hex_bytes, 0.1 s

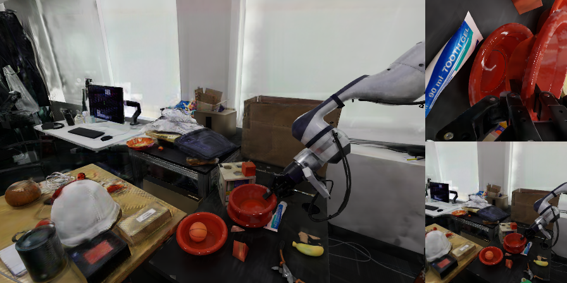R 215 453 578, -69 71 -14, -69 -71 -14, 17. Camera 564, 0 36 93, 100 -1 0

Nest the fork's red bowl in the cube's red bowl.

7EC7DA82482D802800CDB
